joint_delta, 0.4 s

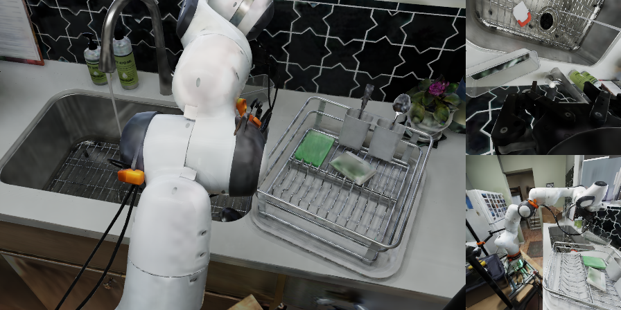R joints -50 33 7 -67 28 110 -24, 464 620 208, -22 47 -86, -83 38 42, 88. Camera 1 -210 848, 37 57 -73, 84 -55 0

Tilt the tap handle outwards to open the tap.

R507502493505484498523500
